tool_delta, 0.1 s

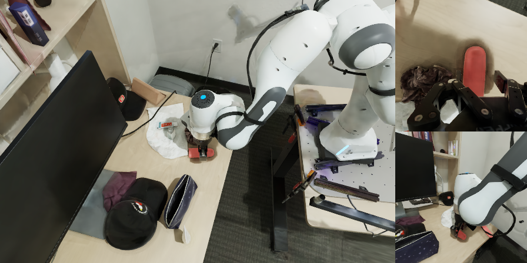R 15 950 482, 0 100 0, 4 0 -100, 60. Camera 978, 0 85 52, 100 0 0

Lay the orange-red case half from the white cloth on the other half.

R497499514500500500499
